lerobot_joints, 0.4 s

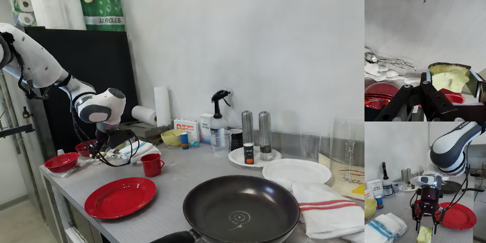R joints 12 29 11 -104 40 130 -113, 567 355 108, -14 56 -82, -95 -31 -5, 48. Camera 206 -624 441, 66 71 -23, 70 -70 -12
{"j1.pos": 12.5, "j2.pos": 28.8, "j3.pos": 11.0, "j4.pos": -104.4, "j5.pos": 39.5, "j6.pos": 129.8, "j7.pos": -112.9, "grip.pos": 57}

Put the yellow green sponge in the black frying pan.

{"j1.pos": 8.7, "j2.pos": 22.5, "j3.pos": 9.1, "j4.pos": -111.7, "j5.pos": 42.3, "j6.pos": 130.7, "j7.pos": -113.7, "grip.pos": 56}
